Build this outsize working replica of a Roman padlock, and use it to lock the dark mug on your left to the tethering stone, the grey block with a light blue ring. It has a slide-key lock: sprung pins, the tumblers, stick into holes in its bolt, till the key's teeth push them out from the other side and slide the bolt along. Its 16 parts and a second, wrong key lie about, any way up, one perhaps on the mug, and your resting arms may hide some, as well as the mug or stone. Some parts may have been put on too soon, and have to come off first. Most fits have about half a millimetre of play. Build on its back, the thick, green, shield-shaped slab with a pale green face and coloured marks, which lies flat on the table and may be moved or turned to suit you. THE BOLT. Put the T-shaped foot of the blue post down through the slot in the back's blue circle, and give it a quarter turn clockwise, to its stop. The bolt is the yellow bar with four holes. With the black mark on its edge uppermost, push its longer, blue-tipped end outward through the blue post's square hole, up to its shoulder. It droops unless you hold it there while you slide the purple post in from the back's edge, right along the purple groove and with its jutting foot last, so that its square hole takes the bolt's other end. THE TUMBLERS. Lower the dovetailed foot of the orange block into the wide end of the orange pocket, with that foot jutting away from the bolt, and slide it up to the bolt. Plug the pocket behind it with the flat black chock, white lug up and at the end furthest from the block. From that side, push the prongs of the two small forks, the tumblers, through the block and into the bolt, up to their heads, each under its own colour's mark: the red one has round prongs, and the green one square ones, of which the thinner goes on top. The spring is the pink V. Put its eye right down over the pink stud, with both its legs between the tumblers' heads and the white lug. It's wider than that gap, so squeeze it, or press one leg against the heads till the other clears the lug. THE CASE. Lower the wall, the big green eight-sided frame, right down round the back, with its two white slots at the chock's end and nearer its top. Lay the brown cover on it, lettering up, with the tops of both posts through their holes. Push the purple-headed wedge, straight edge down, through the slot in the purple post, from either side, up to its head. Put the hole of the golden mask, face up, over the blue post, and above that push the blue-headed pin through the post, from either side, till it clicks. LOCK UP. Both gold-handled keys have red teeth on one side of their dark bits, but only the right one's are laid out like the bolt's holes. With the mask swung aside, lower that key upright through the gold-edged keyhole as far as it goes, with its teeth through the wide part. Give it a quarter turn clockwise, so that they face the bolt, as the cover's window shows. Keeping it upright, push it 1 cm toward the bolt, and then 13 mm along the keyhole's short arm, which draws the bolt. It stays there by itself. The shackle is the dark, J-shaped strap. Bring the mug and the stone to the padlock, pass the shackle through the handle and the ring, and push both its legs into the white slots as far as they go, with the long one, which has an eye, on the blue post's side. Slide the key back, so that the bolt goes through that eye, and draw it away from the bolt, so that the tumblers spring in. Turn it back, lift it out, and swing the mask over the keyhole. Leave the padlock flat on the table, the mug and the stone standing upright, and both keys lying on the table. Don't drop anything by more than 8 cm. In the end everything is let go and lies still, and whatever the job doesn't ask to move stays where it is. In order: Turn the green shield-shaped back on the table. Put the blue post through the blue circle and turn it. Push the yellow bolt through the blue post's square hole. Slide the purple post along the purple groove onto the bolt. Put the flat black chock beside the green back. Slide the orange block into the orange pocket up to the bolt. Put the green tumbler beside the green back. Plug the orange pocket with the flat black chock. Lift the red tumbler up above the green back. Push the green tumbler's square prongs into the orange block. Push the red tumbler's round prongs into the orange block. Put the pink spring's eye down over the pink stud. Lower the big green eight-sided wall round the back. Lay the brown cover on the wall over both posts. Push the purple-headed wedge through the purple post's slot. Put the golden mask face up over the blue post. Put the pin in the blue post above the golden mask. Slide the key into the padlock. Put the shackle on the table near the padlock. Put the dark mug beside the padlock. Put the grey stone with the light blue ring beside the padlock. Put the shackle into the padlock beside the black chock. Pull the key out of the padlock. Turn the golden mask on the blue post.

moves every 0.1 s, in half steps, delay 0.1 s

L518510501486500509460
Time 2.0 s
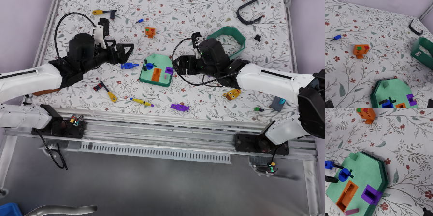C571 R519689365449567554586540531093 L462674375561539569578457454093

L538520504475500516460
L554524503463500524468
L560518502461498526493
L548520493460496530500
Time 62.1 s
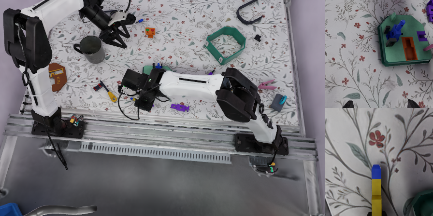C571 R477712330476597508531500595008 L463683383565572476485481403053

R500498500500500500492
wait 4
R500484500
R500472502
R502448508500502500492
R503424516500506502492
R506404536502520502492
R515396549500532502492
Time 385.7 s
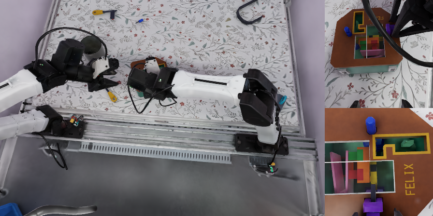C571 R490696342490587548597498523035 L456681344573566518521503402041

R504448472 L523476581500490500500
R508440473 L522478575500492500500
R525432482500510504500 L521480579502492500500
R542426492500516506500 L521482581502492500500
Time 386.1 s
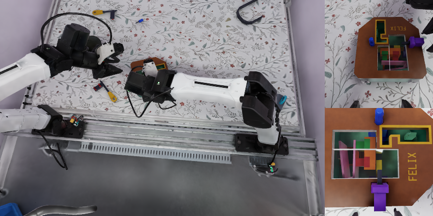C571 R490692338490588547597497526035 L459678357571568521527501404041

R552426499500522506500 L519486583502492500500
R565442508500530506500 L517492587502492500500
R575464518498536504500 L515496589502492500500
R581482521498540502500 L513498587504492500500
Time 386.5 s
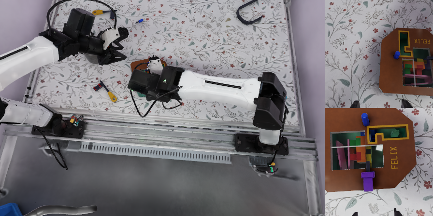C571 R495684336491588547598500518035 L462677370569568524532500405041

R594498526498544500500 L511502587504492500500
R600504526498546498500 L509506588504494500500
R595504522498544498500 L507508588504494500500
R595500522500544500491 L503514590504494502500
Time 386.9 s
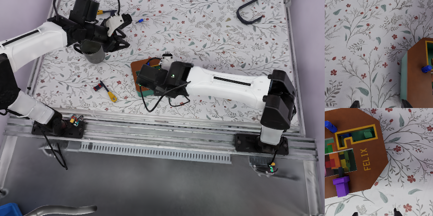C571 R505685339499589545600500501035 L464679385567569527537500407041

R597500520500544500491 L503518588502494502500
R595502518502544498494 L501520584502494502500
R595502514502546498500 L499526584502494502500
R595504512502546498500 L495532582502494502500
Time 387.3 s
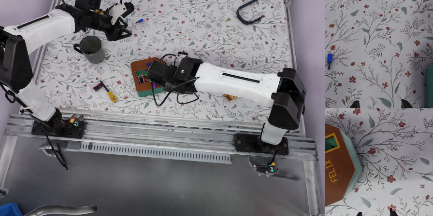C571 R515686341506590544599501484027 L464682398565570530542499409041

R597506510502544496500 L493530581504494502500
R601506508502544496500 L491536581504494502500
R601504506504546496500 L489538579504494502500
R598506502504544496500 L489538577504494502500
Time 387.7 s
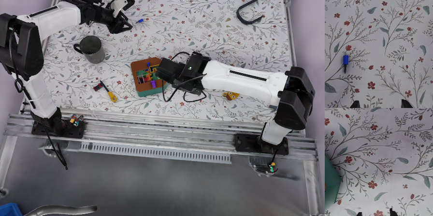C571 R525688341514590541594501466027 L463688411564570532546499411041

R600506500504546496500 L489544577502494502500
R604508498504548494500 L487548577502494502500
R598508496504544494500 L488544567504494502500
R606510492504548492500 L503546552
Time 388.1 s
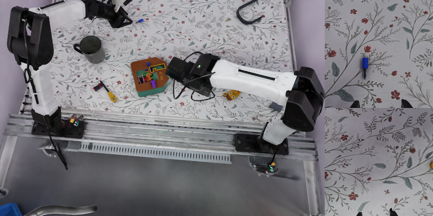C571 R536689341522590538586501449027 L461695423562571534550498413041

R613512487504550492500 L518546539
R597508488504542492500 L522530529
R601508486504544492500 L517518519
R599510484506546492500 L510504505
